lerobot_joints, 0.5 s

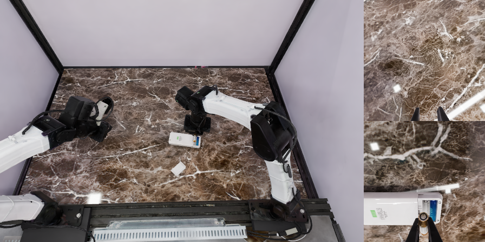R joints 47 124 98 -64 0 51, 305 -117 55, 0 1 -100, -16 -99 -1, 9. L joints -31 75 50 -29 -1 0, 294 226 136, 50 -29 -81, -50 -87 0, 21. Camera -114 -30 838, 52 -3 -85, -3 -100 2
{"right_j1.pos": 46.7, "right_j2.pos": 124.2, "right_j3.pos": 98.5, "right_j4.pos": -64.0, "right_j5.pos": 0.2, "right_j6.pos": 51.5, "right_grip.pos": 9, "left_j1.pos": -31.4, "left_j2.pos": 75.4, "left_j3.pos": 49.7, "left_j4.pos": -28.6, "left_j5.pos": -1.4, "left_j6.pos": -0.5, "left_grip.pos": 22}

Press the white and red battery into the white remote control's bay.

{"right_j1.pos": 46.8, "right_j2.pos": 124.3, "right_j3.pos": 98.1, "right_j4.pos": -64.2, "right_j5.pos": 0.2, "right_j6.pos": 51.6, "right_grip.pos": 0, "left_j1.pos": -31.4, "left_j2.pos": 75.4, "left_j3.pos": 49.7, "left_j4.pos": -28.6, "left_j5.pos": -1.4, "left_j6.pos": -0.5, "left_grip.pos": 21}
